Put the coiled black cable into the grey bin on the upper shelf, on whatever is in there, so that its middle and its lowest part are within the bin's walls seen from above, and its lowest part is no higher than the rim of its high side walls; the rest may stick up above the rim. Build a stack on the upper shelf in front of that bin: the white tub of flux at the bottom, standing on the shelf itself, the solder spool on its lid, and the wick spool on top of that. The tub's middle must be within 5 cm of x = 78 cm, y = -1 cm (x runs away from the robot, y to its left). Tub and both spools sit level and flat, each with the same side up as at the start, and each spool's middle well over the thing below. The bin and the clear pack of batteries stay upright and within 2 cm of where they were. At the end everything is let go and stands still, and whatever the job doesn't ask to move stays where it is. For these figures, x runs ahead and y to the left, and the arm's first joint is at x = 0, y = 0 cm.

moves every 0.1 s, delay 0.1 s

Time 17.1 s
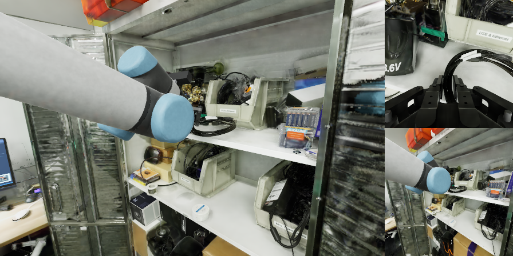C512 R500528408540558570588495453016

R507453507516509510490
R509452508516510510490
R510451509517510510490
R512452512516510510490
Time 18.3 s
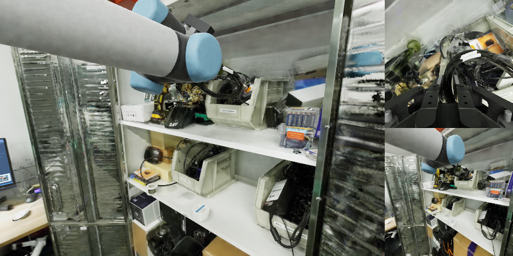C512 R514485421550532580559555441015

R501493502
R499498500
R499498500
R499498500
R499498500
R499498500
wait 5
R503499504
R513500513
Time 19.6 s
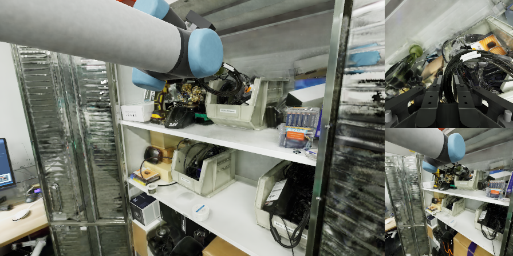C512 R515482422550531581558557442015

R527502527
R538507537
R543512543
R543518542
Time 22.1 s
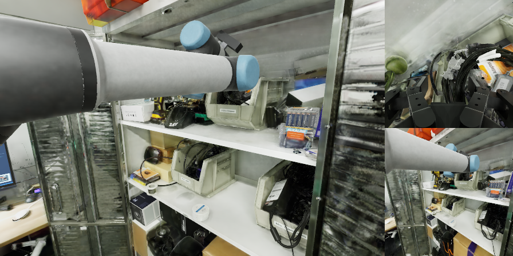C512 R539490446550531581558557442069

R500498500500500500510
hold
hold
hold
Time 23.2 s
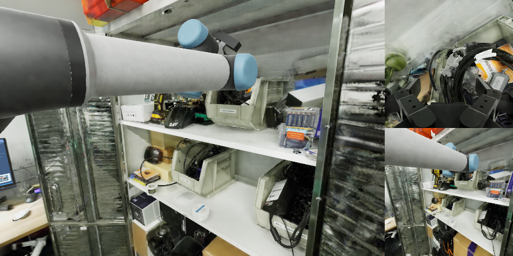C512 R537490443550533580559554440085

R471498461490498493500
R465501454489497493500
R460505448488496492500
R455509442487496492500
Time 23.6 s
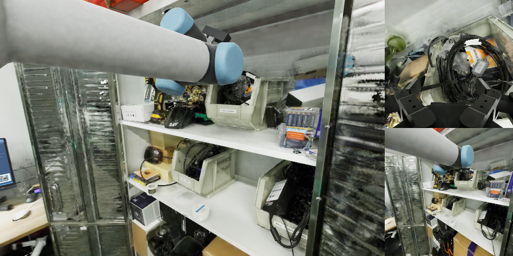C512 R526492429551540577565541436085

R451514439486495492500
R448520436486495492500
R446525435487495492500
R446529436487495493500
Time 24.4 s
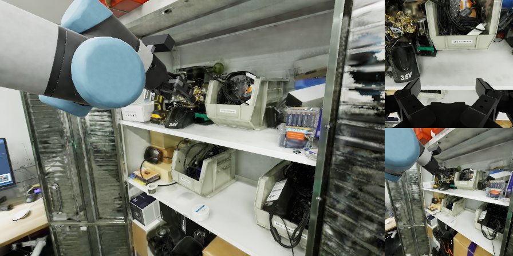C512 R490511386550554568578507437085

R473521469494497497500
R483513480497498498500
R492504491
R498500497
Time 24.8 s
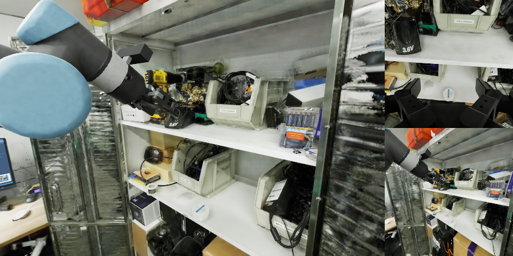C512 R482518376549558566580500440085

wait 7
R502503502
R508513509
R517529519
R526545528
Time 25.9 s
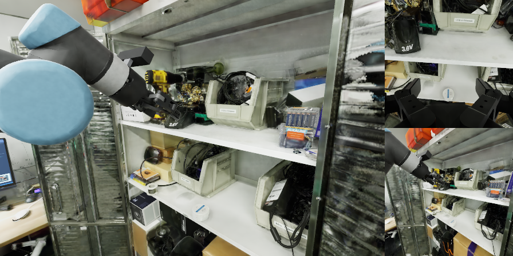C512 R483520377549557566580500440085

R531560535
R532574538
R530587538
R526596534
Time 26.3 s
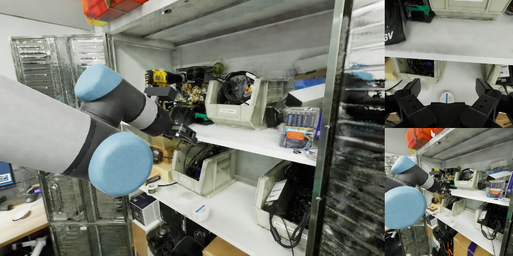C512 R494543389549557566580500440085

R521601529
R514603523
R507599517
R501591511
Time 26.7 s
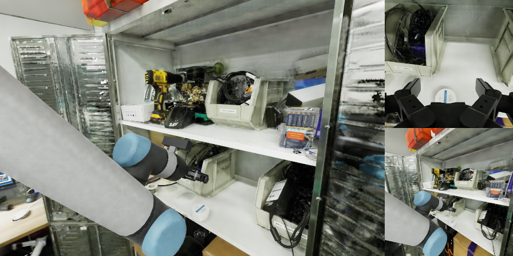C512 R501579399549557566580500440085

R497578506
R496561502
R496538501
R498517501
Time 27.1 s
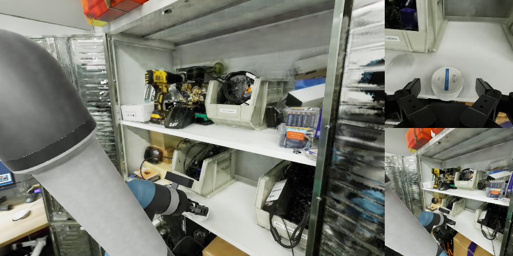C512 R500605400549557566580500440085

R499505501
hold
R499502501
R499502501
R499502501
hold
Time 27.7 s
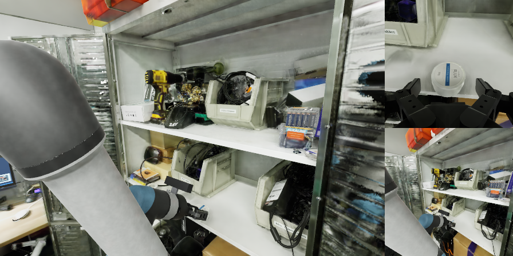C512 R500608401549557566580500440085

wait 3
R503504504
R506507507
R508510510
R508510510
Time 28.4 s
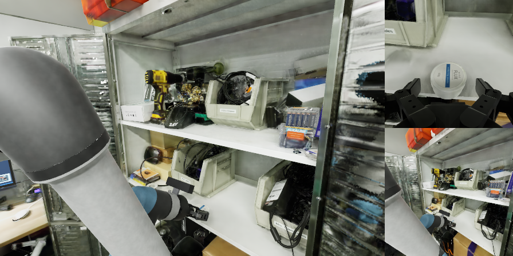C512 R501609402549557566580500440085

R507511511
R507511511
R505508507
R504505504
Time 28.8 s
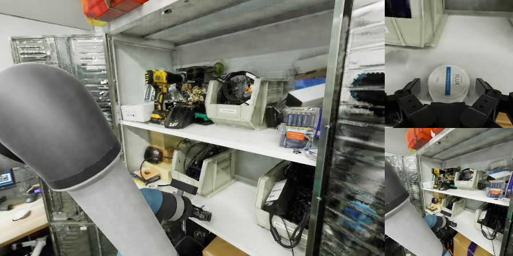C512 R504613406549557566580500440085

R502504503
R502504503
R502504502
R501502501499500500460
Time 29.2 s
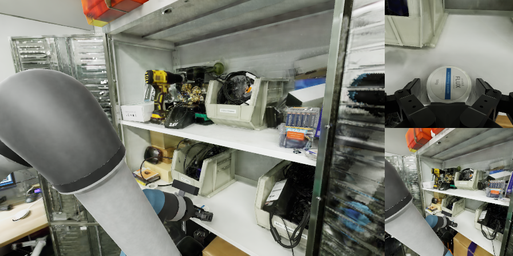C512 R505614407549557566580500440085

R501502500499500500460
R500501500500500500460
R501500500500500500460
R500500500500500500460
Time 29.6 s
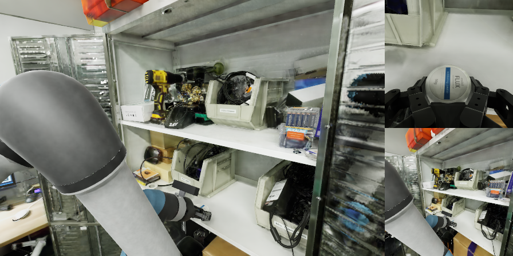C512 R505615408549557566580500440061

R501500500500500500460
R500500499500500500460
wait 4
R500492499
R499484498
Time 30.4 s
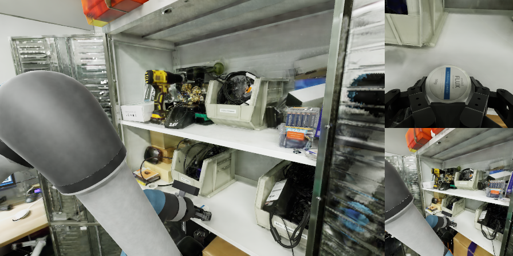C512 R505615408549557565580500440061

R500472497
R501466496
R502456494
R502451493
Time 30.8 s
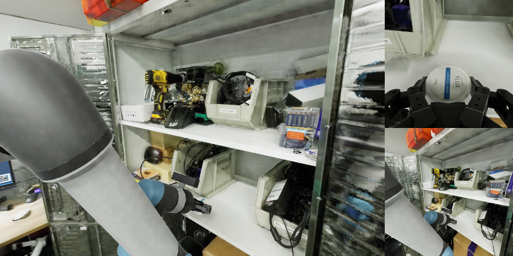C512 R505606406549558565580500440061

R502454493
R503462495
R502478497
R501489499
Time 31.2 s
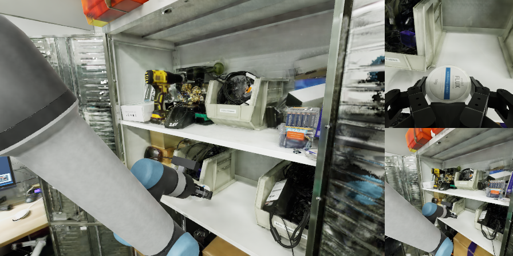C512 R506591404549558565580500440061

R500497500
R500497500
R500497500
R500498500
hold
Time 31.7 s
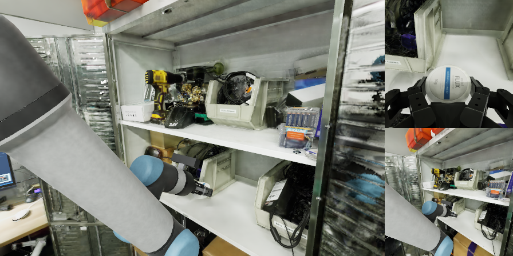C512 R506590404549558565580500440061

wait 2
R497491492
R494484484
R489470471
R487462465
R488452462
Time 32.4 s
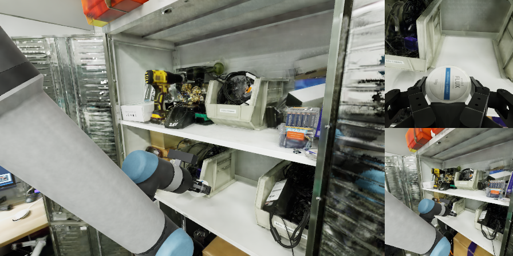C512 R503583397549557565580500440061

R492449465
R498444472
R502442477
R507439484
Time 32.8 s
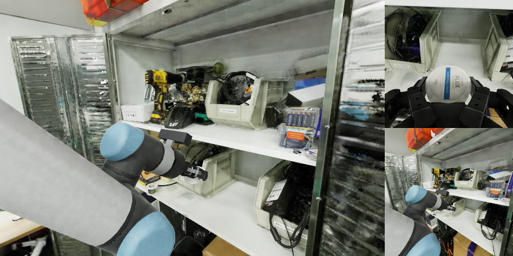C512 R501563385549557566580500440061

R510438487
R514438494
R517439499
R524446515
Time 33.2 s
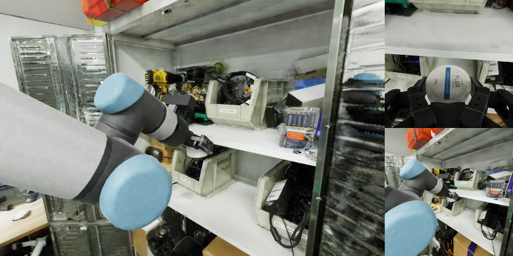C512 R505541381549558565580500440061

R530453527
R531465533
R528472530
R518491521
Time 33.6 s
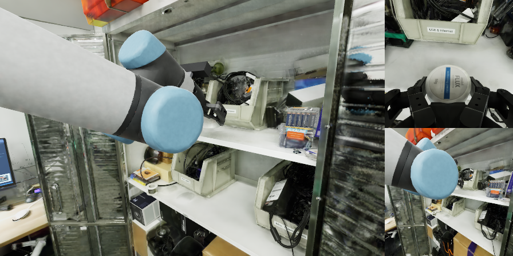C512 R515524389549557566580500440061

R510506514
R505517509
R505517509
R505514507
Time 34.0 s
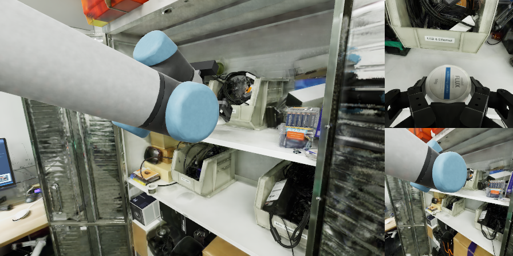C512 R519525394549557566580500440061

R505515507
R505515508
R506517509
R506516509
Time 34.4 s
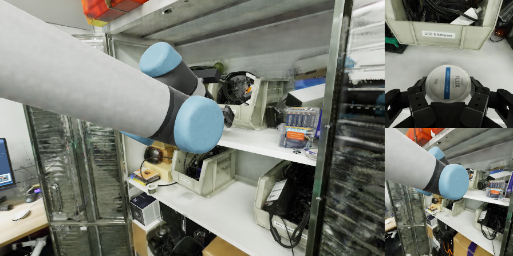C512 R520529396549557566580500440061

R505513508
R503511506
R501509503
R501508502
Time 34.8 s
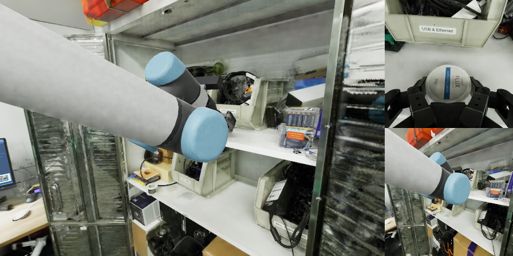C512 R522533398549557566580500440061

R500507502
R500506502
R500505502
R500504501500500501520
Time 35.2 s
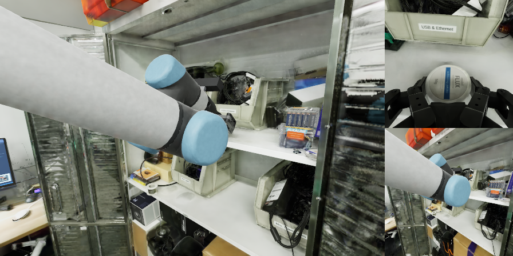C512 R522534399549557566580500440061

R500504501500500501520
R500502501500500500520
R500502501500500500514
R496496494
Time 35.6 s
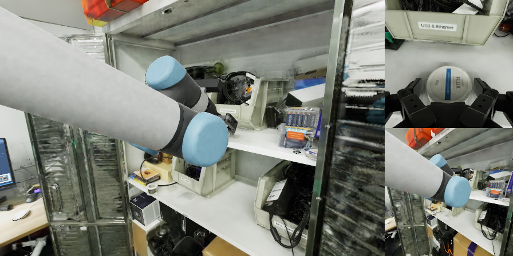C512 R522535399549557566580500440080

R491491488
R483480477
R477473472
R473469469
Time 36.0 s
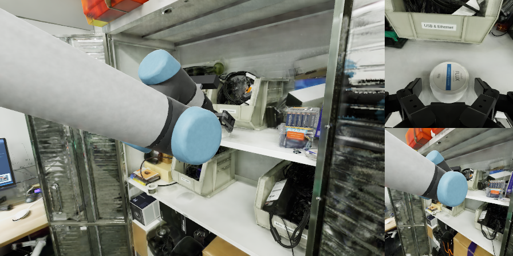C512 R518531394549557566580500440081

R471470472
R477477479
R482483484
R491491492
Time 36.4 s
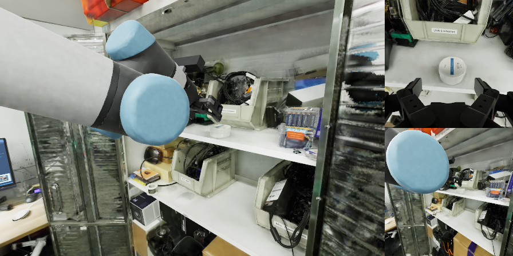C512 R509522385549557566580500440081

R496495496
R500498499
R500498499
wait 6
R493508506
R473530522
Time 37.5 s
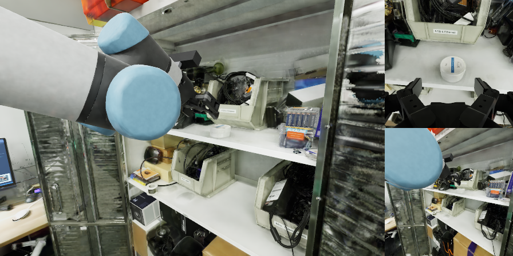C512 R507520384549557566580500440081

R447556538499500500500
R427571544
R425568537
R444549523
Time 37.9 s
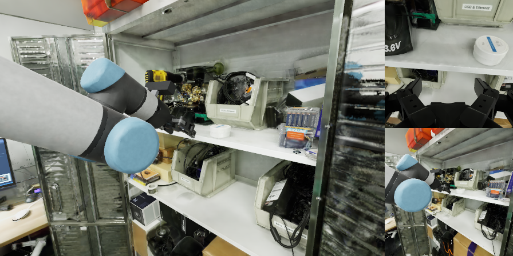C512 R488538396549557565580499440081

R472525510
R493508502
R499503500
R499503500
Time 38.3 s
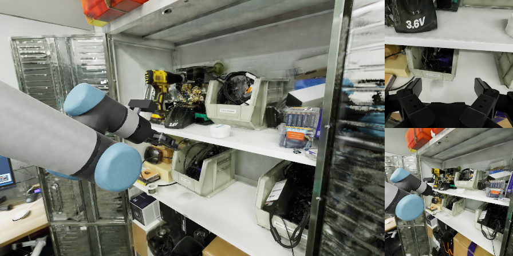C512 R478547400549558565580499440081

R499503500
R500503501
R500502501
hold
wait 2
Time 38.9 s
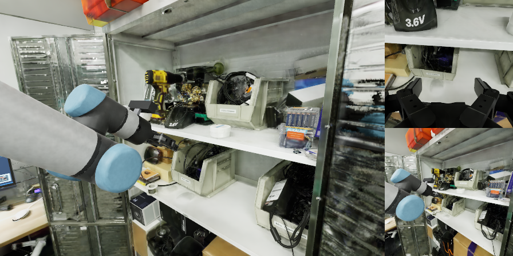C512 R478548400549558565580500440081

R498505506
R494519522
R486539543
R476560562
R464578571
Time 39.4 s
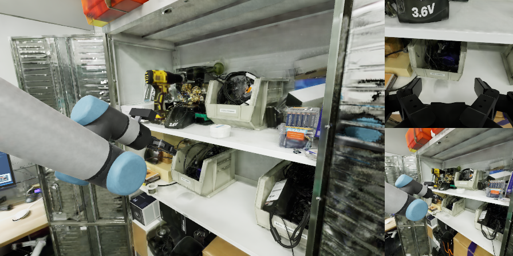C512 R474557410549558565580500440081

R452591572
R444597563
R442592550
R450577535
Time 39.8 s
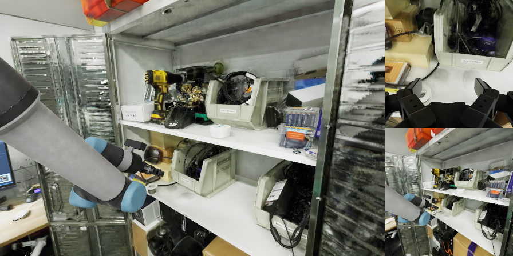C512 R457589434549558565580499440081

R466551521
R485524509
R496506502
hold
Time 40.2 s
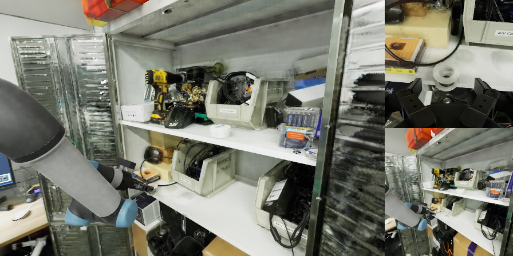C512 R446606441549558565580499440081

hold
hold
R503503504501500500487
R506506509501500500487
R507509512500500500488
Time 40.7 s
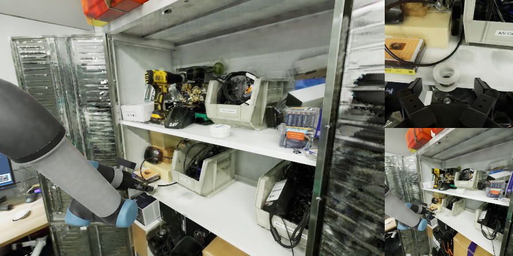C512 R446607442549557566580500440074

R508509512
R508510512
R508510512
R507510512
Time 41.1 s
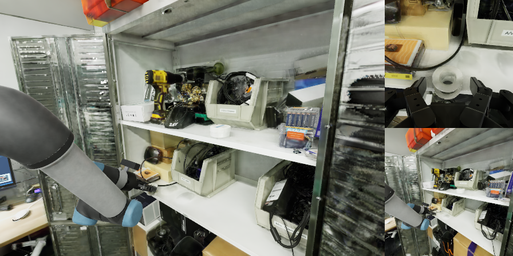C512 R448610446549557566580500440068

R506508508
R505507506
R504505503
R503504503
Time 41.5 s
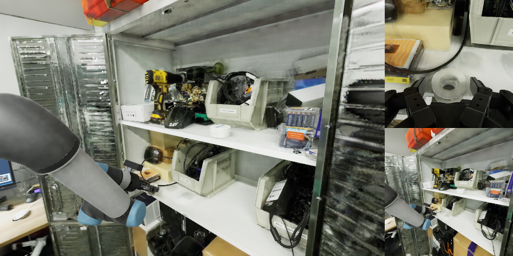C512 R450612449549557566580500440068

R502502501500500500460
R502502501500500500460
R501502500500500500460
R501502500500500500460
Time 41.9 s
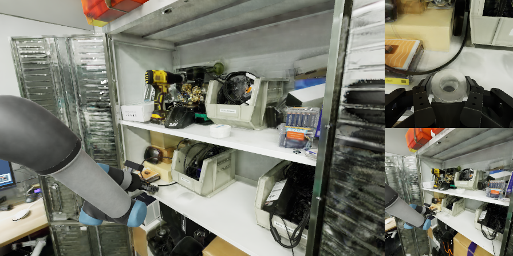C512 R451612450549557566580500440049

R501502500500500500460
R501502500499500500460
R501502499499500500460
R500502499
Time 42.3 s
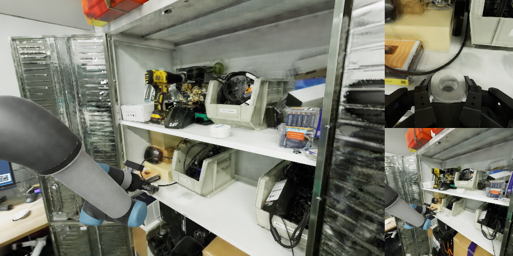C512 R451612450549557566580500440047

R500502499
R500502499
R500502499
R500493498
R500484497
R506472492
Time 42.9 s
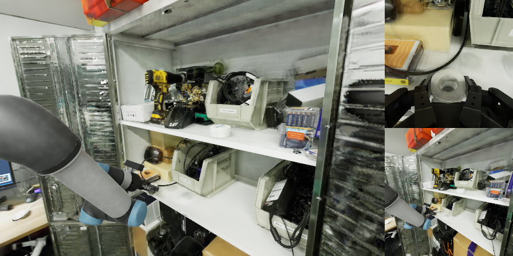C512 R451611449549557565580500440047

R511464488
R518455482
R520451480
R519455481
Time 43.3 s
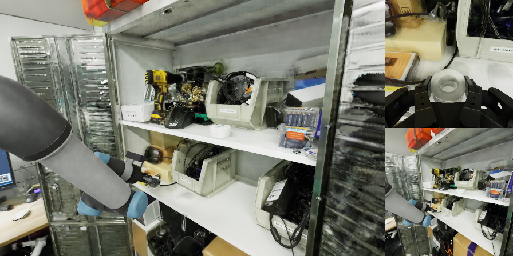C512 R455600445549558565580499440047

R516461485
R509477492
R504487497
R500495500
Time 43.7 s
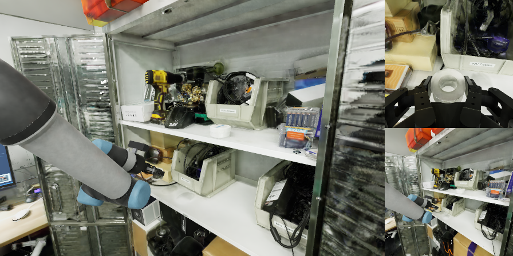C512 R460589440549558565580499440047

R500496500
R500496500
R500496500
R500497500
hold
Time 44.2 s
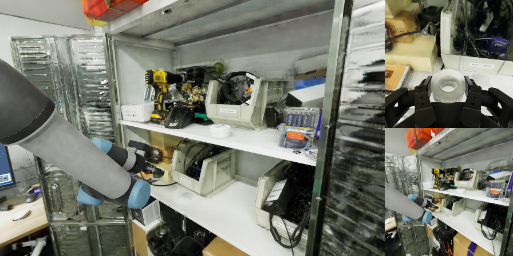C512 R460588440549558565580499440047

hold
hold
R503494492
R507487484
R512477470
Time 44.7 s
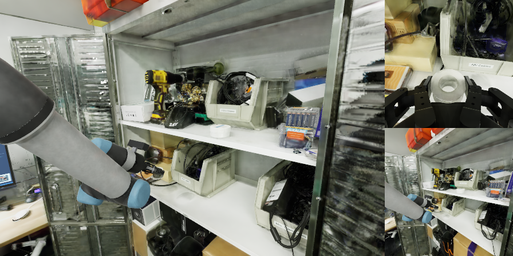C512 R460587438549558565580499440047

R516470462
R519465455
R520464455
R522463456
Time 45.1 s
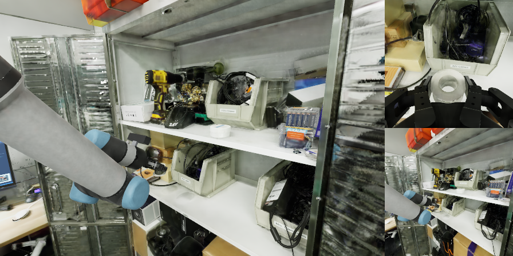C512 R466576424549558565580499440047

R524463458
R528462461
R529462463
R531460466
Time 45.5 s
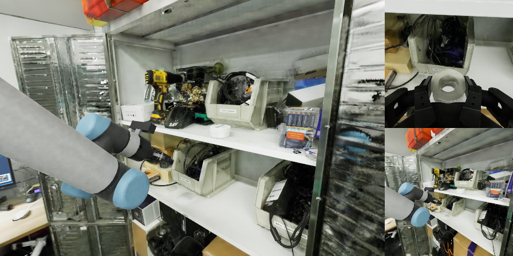C512 R475562409549557565580500440047

R532460467
R534460469
R534461469
R534460469
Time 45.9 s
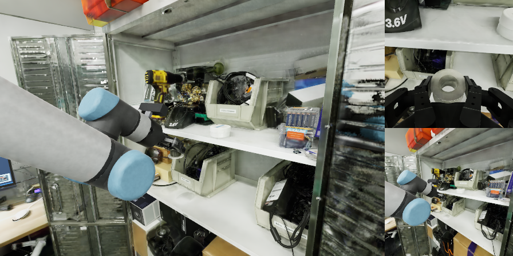C512 R487548397549557565580500440047

R534459469
R536458474
R538458480
R542459497
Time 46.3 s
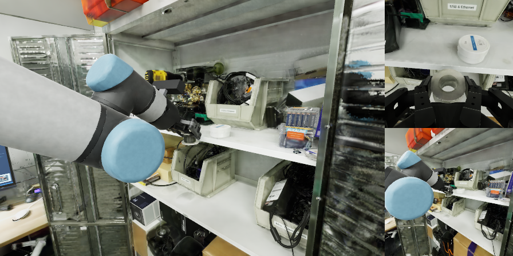C512 R500533387549558565580500440047

R543461511
R539467521
R534473520
R523490516
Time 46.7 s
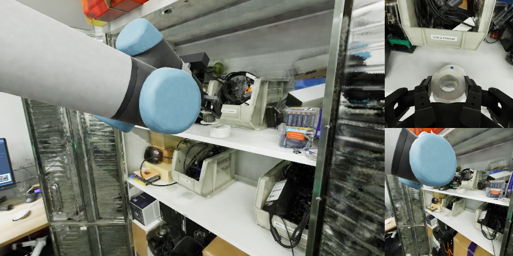C512 R514519390549557565580499440047

R515504513
R508515510
R508514511
R508513511
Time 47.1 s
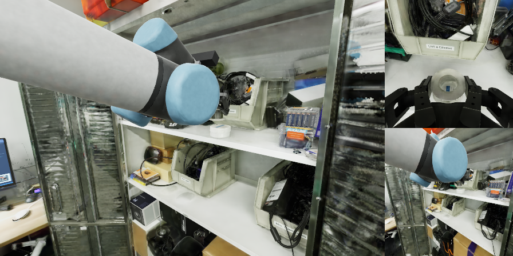C512 R519519395549557565580499440047

R508513511
R508512510
R505511507
R503509505
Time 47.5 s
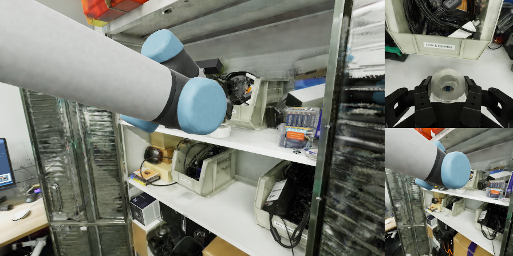C512 R521523398549557565580499440047

R501507502
R501507502
R501506501
R501505501
